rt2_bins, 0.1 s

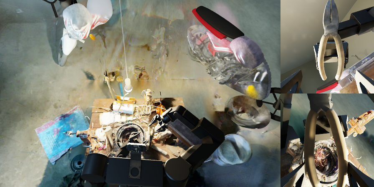R 296 -90 394, -47 74 -48, 54 67 51, 59. L 242 -32 375, 42 -71 57, -45 -71 -55, 78. Camera -107 -27 1446, 54 3 -84, 7 -100 1

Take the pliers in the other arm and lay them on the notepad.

0 128 128 128 128 128 128 130 128 128 128 128 129 127 56
